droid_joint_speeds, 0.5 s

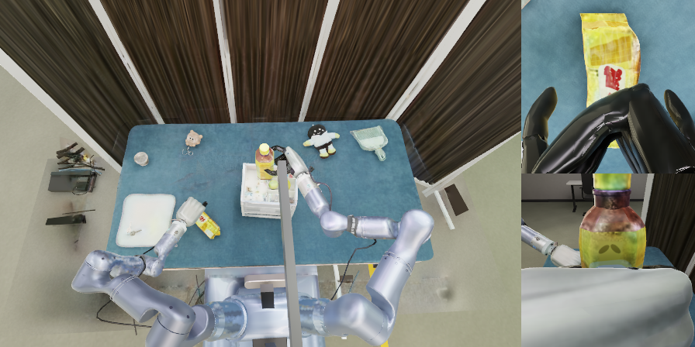R joints 60 -68 43 -117 -2 57 -15, 478 -12 362, 8 97 -21, 100 -8 2, 54, tips -10 95 121, -25 140 142, -26 84 88, -42 83 81, -55 84 64. L joints -36 -73 1 -93 74 55 41, 379 286 84, 0 -3 -100, 76 -65 2, 98, tips 30 73 133, 45 158 136, 36 81 79, 48 81 65, 66 80 60. Camera 60 36 1229, 40 -3 -92, -2 -100 2

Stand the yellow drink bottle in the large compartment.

[0.09, -0.14, 0.01, 0.06, 0.02, 0.11, 0.03, 0.92, 0.000, 0.000, 0.000, 0.000, 0.000, 0.000, 0.000, 0.000, 0.000, 0.000, 0.000, 0.000, 0.000, 0.000, 0.000, -0.03, -0.01, 0.00, 0.01, -0.02, -0.03, 0.03, 0.08, 0.000, 0.000, 0.000, 0.000, 0.000, 0.000, 0.000, 0.000, 0.000, 0.000, 0.000, 0.000, 0.000, 0.000, 0.000]
